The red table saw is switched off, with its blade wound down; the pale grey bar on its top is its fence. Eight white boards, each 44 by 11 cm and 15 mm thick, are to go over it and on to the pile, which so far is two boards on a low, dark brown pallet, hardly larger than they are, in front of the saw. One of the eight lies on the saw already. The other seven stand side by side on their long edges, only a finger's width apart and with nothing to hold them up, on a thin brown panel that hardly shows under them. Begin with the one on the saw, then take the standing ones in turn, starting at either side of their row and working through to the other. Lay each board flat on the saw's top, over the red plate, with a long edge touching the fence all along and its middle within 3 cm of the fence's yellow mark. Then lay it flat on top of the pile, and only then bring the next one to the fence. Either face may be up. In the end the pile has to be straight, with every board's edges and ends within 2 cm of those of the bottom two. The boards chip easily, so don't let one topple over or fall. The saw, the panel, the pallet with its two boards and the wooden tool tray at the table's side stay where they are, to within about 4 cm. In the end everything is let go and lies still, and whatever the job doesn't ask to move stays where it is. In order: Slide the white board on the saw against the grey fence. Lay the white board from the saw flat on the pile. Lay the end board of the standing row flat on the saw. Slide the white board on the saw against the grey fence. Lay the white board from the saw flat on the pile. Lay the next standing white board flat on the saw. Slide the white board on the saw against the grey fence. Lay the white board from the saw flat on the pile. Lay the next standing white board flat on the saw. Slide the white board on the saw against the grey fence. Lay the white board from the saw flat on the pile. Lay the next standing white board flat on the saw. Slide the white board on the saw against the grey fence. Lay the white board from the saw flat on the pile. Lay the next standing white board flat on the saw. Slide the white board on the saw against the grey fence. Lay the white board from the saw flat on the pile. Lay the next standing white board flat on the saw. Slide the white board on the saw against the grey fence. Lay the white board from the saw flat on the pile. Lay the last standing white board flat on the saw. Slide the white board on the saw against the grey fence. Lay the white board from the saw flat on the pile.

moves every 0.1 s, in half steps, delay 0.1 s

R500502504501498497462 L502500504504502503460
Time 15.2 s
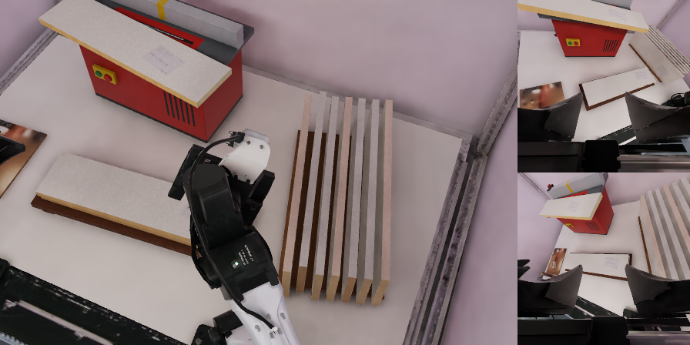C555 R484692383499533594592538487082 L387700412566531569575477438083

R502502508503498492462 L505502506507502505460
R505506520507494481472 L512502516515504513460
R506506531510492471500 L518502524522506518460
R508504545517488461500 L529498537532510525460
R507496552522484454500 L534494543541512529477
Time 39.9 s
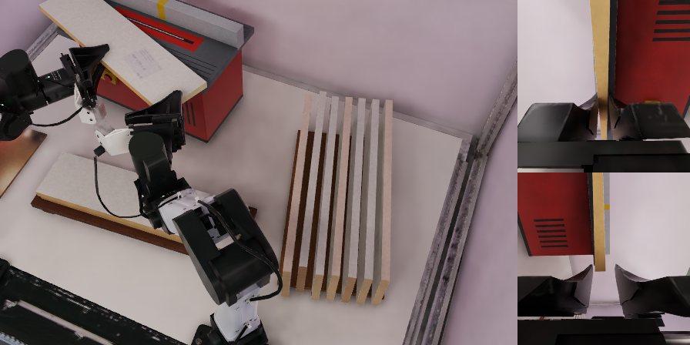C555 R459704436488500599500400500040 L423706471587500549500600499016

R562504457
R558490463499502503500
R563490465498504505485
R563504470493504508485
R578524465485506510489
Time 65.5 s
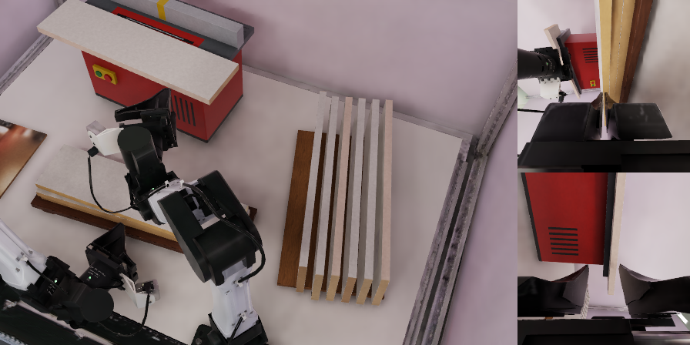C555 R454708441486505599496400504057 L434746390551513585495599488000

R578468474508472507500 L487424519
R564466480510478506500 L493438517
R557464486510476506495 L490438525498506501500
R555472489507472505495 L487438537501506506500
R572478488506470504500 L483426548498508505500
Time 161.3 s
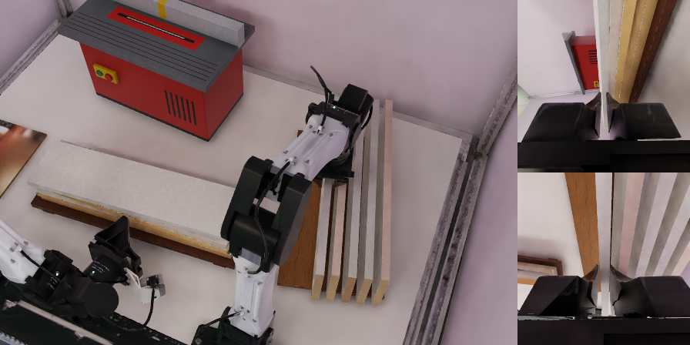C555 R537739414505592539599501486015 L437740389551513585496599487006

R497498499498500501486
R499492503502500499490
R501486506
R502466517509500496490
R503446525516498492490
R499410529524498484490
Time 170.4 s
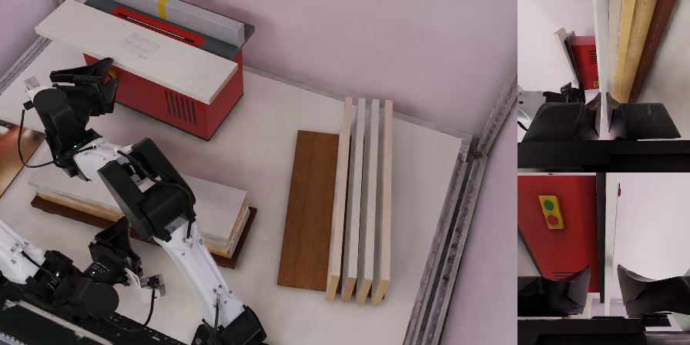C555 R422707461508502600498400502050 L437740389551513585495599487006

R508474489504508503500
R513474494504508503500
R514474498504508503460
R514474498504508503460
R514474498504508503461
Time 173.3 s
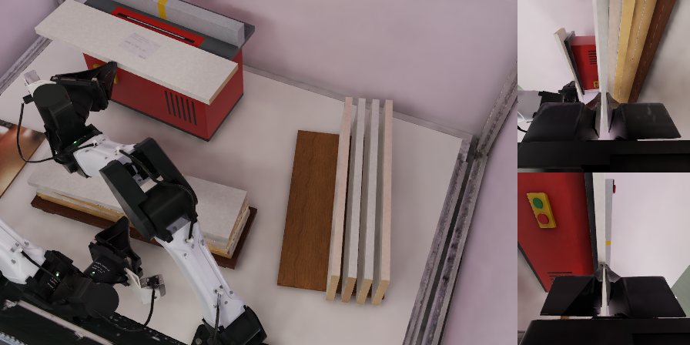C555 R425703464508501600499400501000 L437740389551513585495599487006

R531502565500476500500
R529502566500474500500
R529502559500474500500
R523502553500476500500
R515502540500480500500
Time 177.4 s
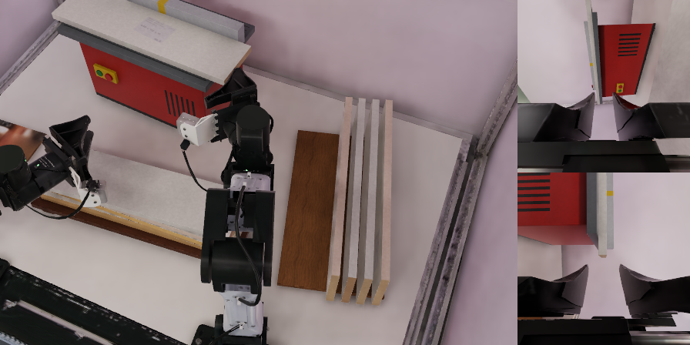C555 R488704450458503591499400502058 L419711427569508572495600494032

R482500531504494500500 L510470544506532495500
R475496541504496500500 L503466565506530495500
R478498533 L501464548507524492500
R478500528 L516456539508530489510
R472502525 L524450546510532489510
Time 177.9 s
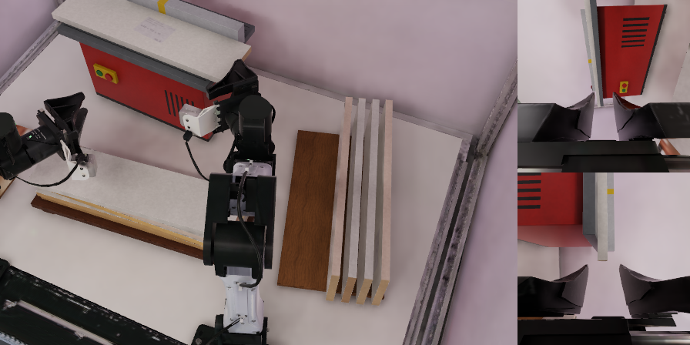C555 R488704455457502590499400502058 L416711439575510565493600493035

R469502528 L520446570511530486507
R471502527 L517434587514524482505
R477502522 L529424579517528481500
R480504518 L535420574519528480500
R483504515 L536422567522526481500
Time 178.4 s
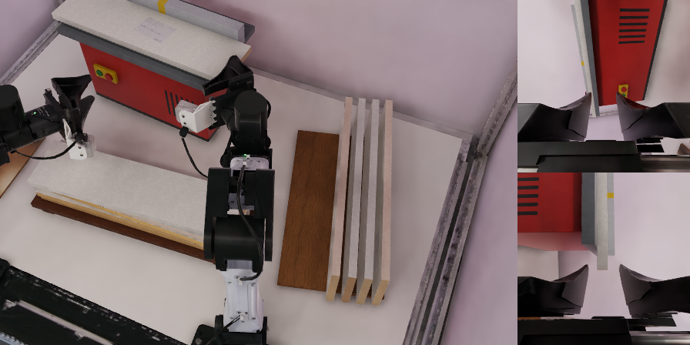C555 R486704457456502590499400502058 L416714456580513559491599489046

R483504515 L534428557523520482500
R484502512 L533432546521518483500
R484502512 L527434538521514483500
R483502510 L518432529520510486500
R483504510 L515434526520508486500
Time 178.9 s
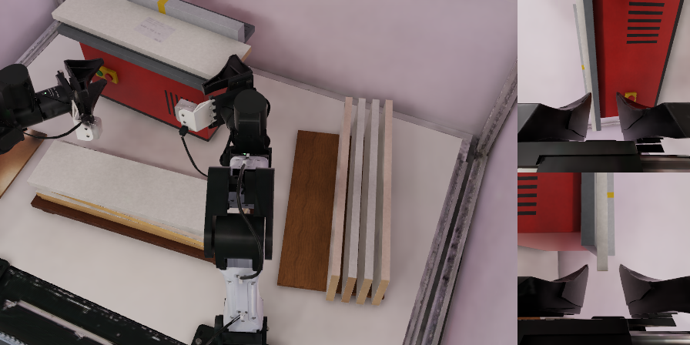C555 R485704458456502590499400502058 L420714465584510553493599491046

R485502510 L514438524518506487500
R492500506 L516440528518506487500
R499496503 L514446529516504488500
R503494501 L512444525516504488500
L509442524516504488500
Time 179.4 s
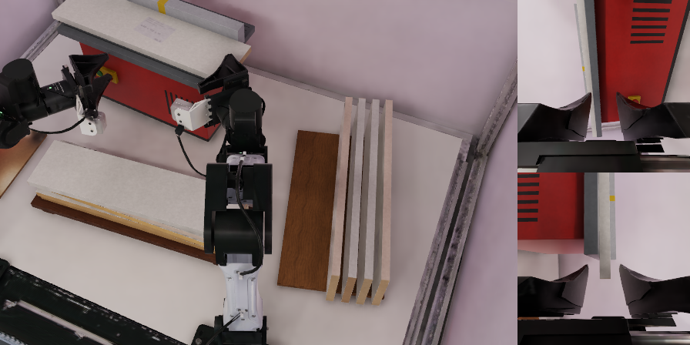C555 R483705459456501590499400501058 L422714468585509552494599492046

L509442524517504490500
L508442521517502490500
L506444517517502490500
L504444513516502488500
L503444512516502488500
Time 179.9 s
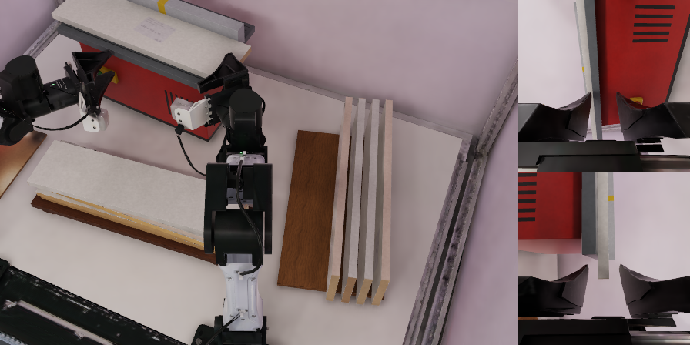C555 R483704459456501590499400500058 L423713470585509552494600492046

L503444512516502488500
L503446512515502490500
L503450510514502491500
L501466506510502493500
L501484502505502496500
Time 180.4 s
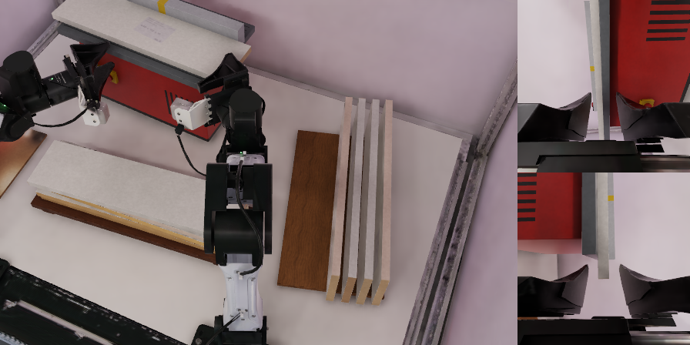C555 R483704459456501590499400500058 L423707471586502551499600499046

hold
L500506500
L500508500
L498508501
L500506500
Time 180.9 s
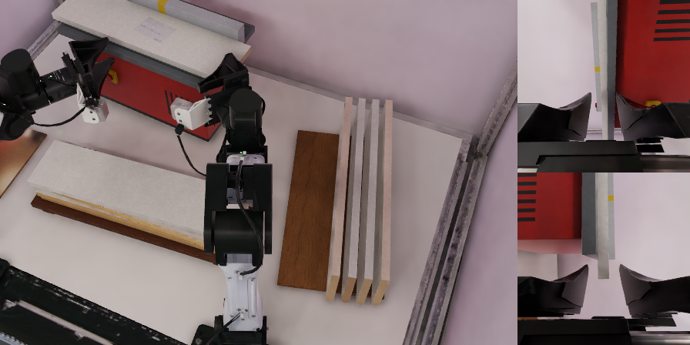C555 R483704459456501590499400500058 L424706471586500551500600500046

L498506501
L500506500
L500504500
L500504500
L498504501
R500502500500500500460 L498504501
R500502500500500500460 L500504500
R500502500500500500460 L500504500
R500502500500500500480 L498504501
R499498498502500499485 L498504501
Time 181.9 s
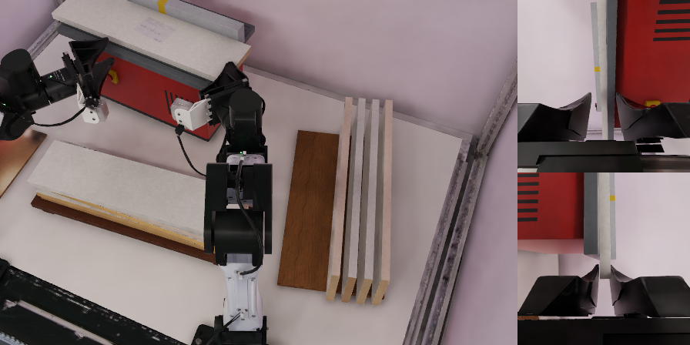C555 R483705459456502590499400501015 L424706471586500551500600500046

R500496500503500501486 L500504500
R500496500503500501486
R497492493
R492488488501504502490
R480480472501510502490
R466472457501514502490
R452470437501522502490
R445466427501526502490
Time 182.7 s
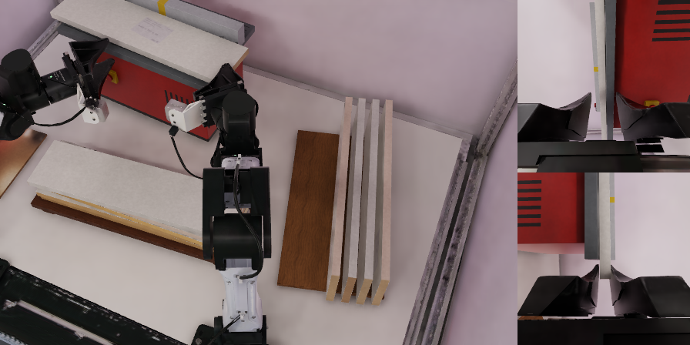C555 R480704456460502592499400502015 L424706471586501551499600500046

R445474427503528501490
R451482435504528503490
R462486445504524503490
R482486462504518503490
R489488468504516503490
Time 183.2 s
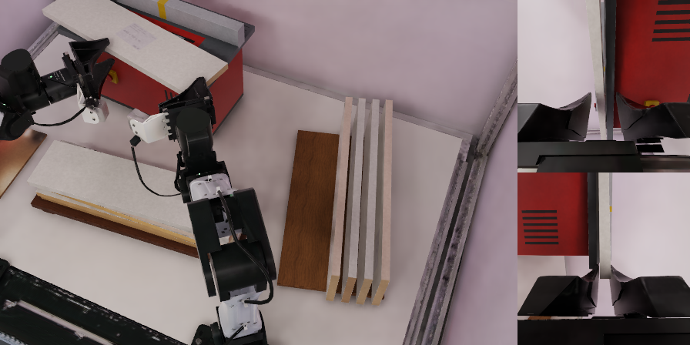C555 R468703446472503596498400503015 L424706471586501551500600499046

R492492470504516503490
R489494468504514503490
R492494469504514503490
R495496471504512503490
R499496476504510503490
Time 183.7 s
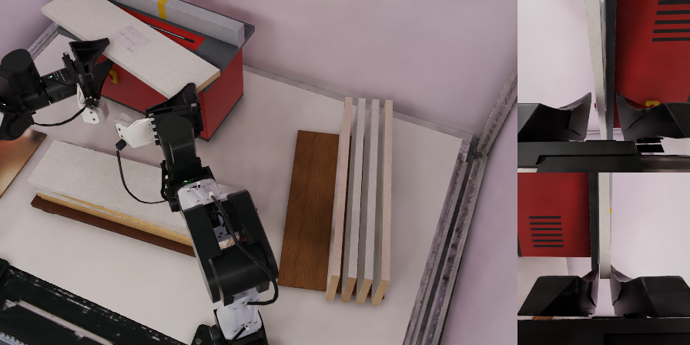C555 R464703443477503597498400503015 L424706471586501551500600499046

R499496476504510503490
R499498479504510503490
R498500477504510503490
R502498481504508503490
R506498484504508503490
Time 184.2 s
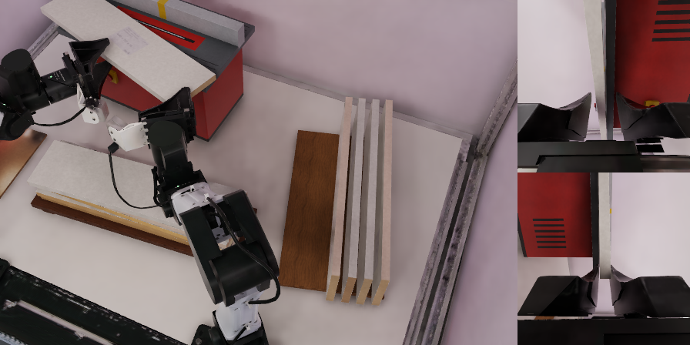C555 R462703440480502598498400502015 L424706471586501551500600499046

R507496488504506503530
R508496489504506503530
R510496489504506503527
R508496489
R504500489
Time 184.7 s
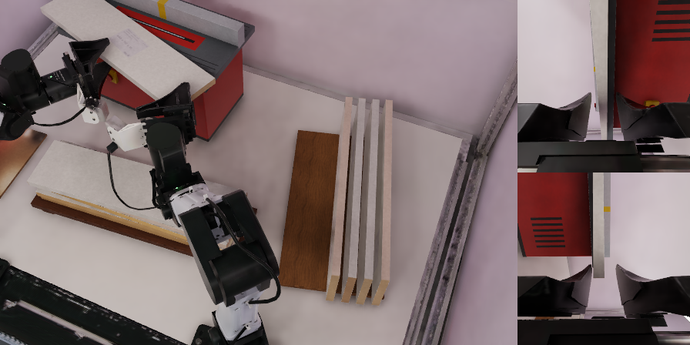C555 R463703440482501598499400501044 L424706471586501551500600499046

R501500493
R500498496
hold
hold
hold
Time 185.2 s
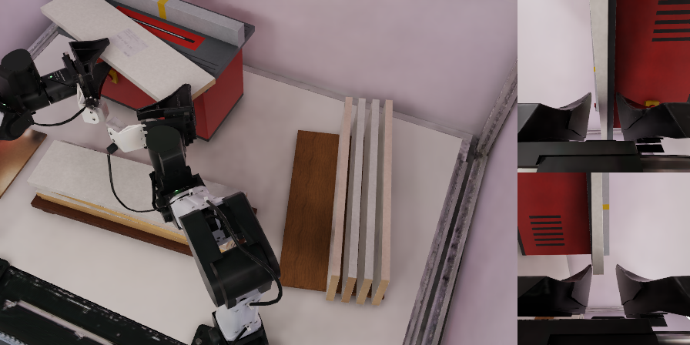C555 R463703439483500599499400500044 L424706471586501551500600499046

hold
R508502494 L500500500501500502460
R517502485 L498500501500500500460
R542502471498500501500 L500500500500500500465
R561500462496500502500 L500500500501500502486
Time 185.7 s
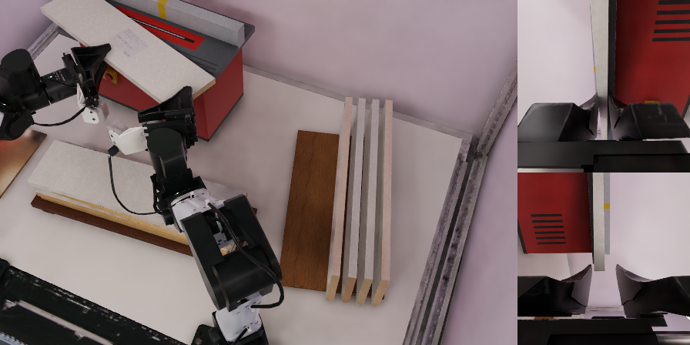C555 R464703437483500599499400500044 L424706471586501551500600499015

R556502469 L500502500501500502486
R562508472491502504481 L500502500501500502486
R562520477487502506481
R576532473481504507486
R558532481483502506500
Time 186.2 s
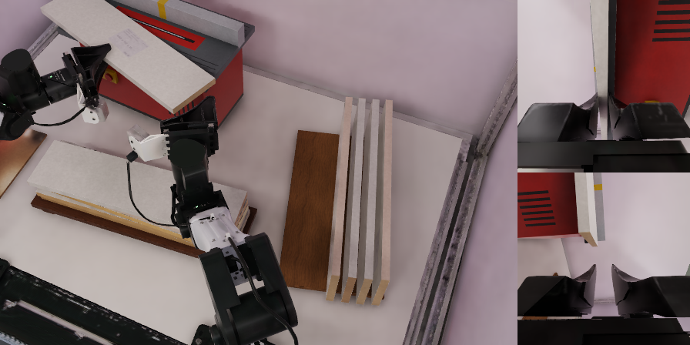C555 R479699429488497599504400498026 L424706471586501551500600499016

R557530484482502509500
R557536486477504513500
R576542483472508516500
R560536487477506513500
R556538487476506518500 L499492498502500499490
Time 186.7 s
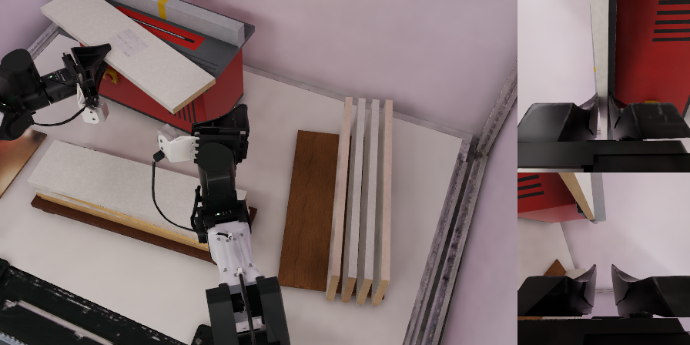C555 R494698424497501600512401501026 L424706471586501551500600499016

R558542488471506523500 L499482498504500498490
R565542487471508523500 L499476498505500497490
R573530485471514527500 L496446495514500493490
R565520489474514533500 L495416494522500490490
R550514494476510529500 L494406492523500489490
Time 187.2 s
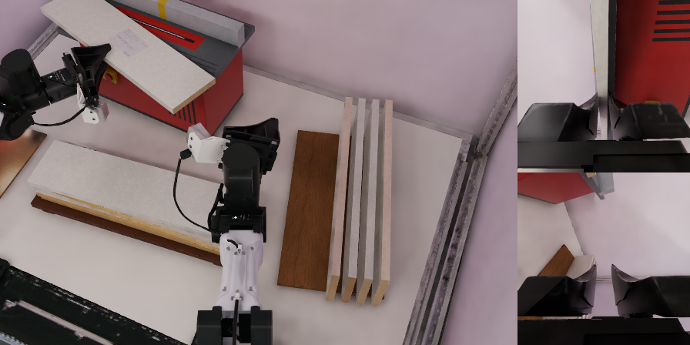C555 R507703421505513599526404511026 L424706471586501551500600499016

R546516494478512528500 L492378488531498485490
R539520493478510528500 L490350485540498481490
R525516497482506522500 L491352486541498480490
R515510499485504516500 L491354491541498480490
R502508504489498510500 L491356491542498477490
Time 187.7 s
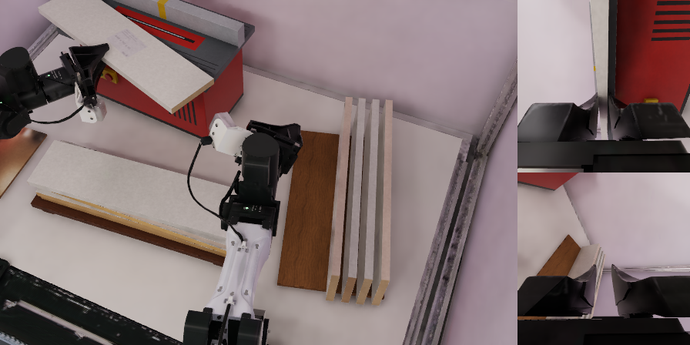C555 R515704419512521597540409515026 L423706471586503551498600498016

R498508505492498506500 L492356493542500477490
R499504507494496505500 L491356491542500477490
R501500506495498503500 L491356491542500477490
R517502503491504509500 L490330485550500474490
R518502500493504508500 L490342485547500473490
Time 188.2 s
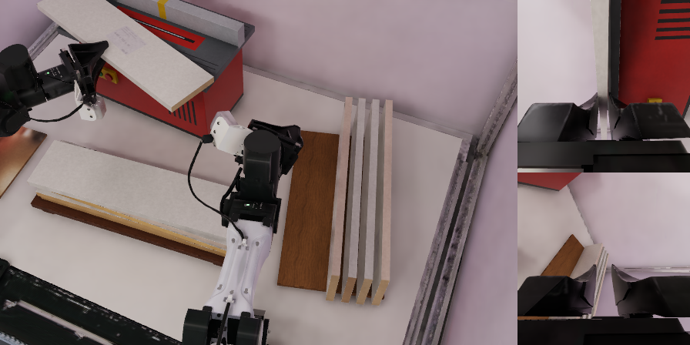C555 R515705419510525596542411518026 L423700471586500551499600502016

R517504498493506508500 L491368486540500476490
R520510495491508513500 L487384482536500478490
R526514494486512518500 L485388478534498479490
R538512491484516523500 L483372473538498477490
R530512492487514519500 L485376474537500476490
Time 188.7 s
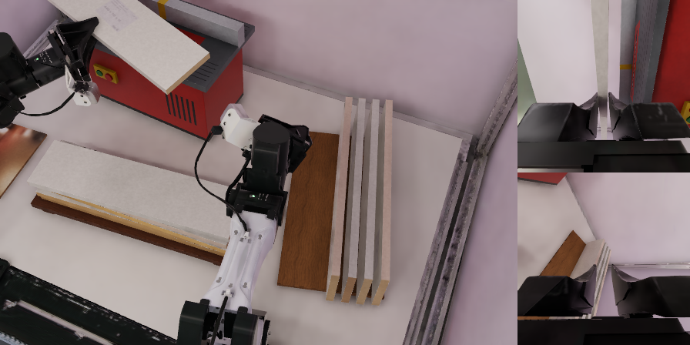C555 R519705419514530594549415520026 L422686469585488551505599515016

R528518489486514522500 L479370461534496475490
R528522489483514524500 L475376448530494475490
R531522490482516527500 L473384440525492474490
R535520490481520529500 L473398424514488473490
R532524489479520530500 L470422419501484475490
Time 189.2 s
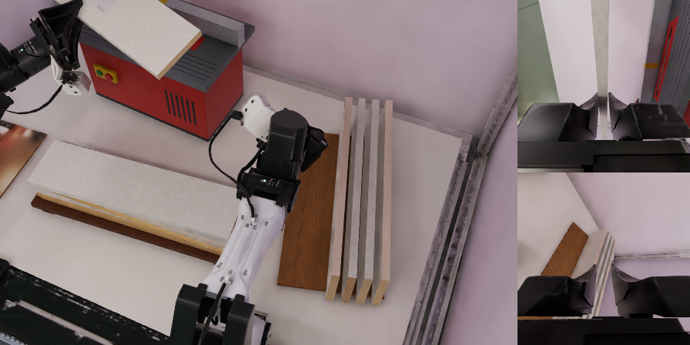C555 R527706417520540589563425520026 L419667461583473550514595529016

R525524488480518527500 L473452431490482480490
R527528487477520531500 L477488433474480483490
R526530485476524534500 L483524442460478486490
R523526487481520529500 L491546467460480490490
R522528485479522530500 L501568469454480496490
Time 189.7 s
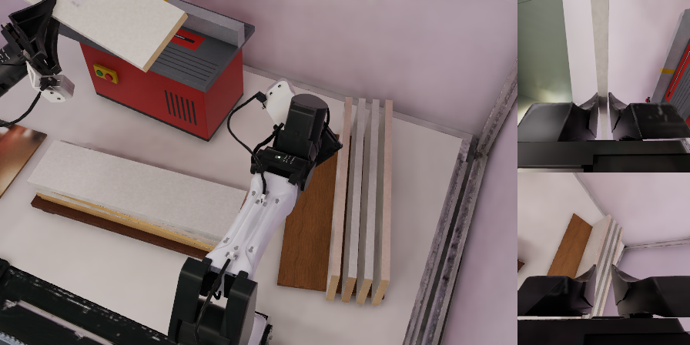C555 R533708417523554581578440518026 L416656442576469557522595523016

R521532483476522534500 L505580469448478498490
R516526488480518527500 L505574482455480499490
R516528488481520529500 L513574467455484499490
R512532483479520530500 L510566464457480498490
R513526485480518527500 L507554468461478497490
